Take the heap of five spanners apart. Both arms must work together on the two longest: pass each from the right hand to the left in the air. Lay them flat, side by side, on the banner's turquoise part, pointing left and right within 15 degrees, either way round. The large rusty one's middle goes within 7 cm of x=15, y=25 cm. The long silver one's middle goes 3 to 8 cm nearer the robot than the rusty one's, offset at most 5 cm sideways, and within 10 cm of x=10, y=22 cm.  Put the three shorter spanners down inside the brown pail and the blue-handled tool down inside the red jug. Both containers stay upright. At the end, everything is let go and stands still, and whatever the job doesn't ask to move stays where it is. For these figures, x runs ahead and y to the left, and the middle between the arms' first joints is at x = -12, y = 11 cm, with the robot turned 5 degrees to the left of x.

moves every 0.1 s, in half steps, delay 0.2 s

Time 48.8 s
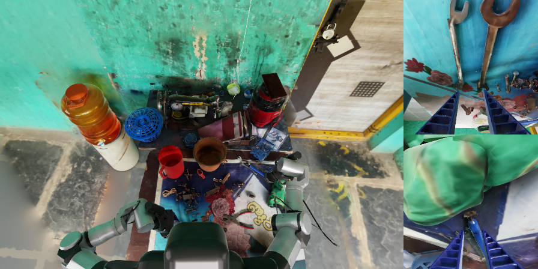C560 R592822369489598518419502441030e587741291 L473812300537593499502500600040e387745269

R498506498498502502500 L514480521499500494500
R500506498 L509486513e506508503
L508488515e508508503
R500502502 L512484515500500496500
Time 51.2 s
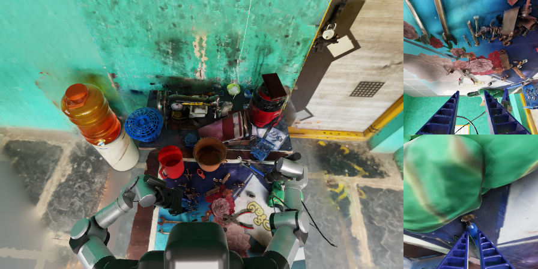C560 R591825369488598517418500442016e585741293 L488791320556583497505501600040e396744282

L512480519501500494500
L509486513
L510486515500500496500
L514482517
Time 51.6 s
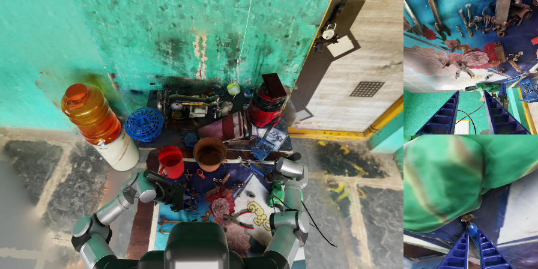C560 R591825369488598517418500442016e585741293 L490787323559581497505500600040e398744285

L514478521499500494500
L514478519499500494500
L512480519499500494500
L514480519
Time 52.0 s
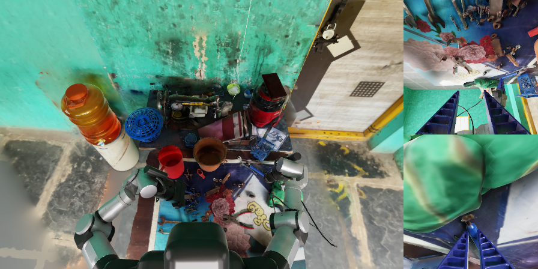C560 R591825369488598517418500442016e585741293 L493783327561579497505500600040e400743287

L512480521499500494500
L509484513e513506505
L507486513
L512484517500500496500
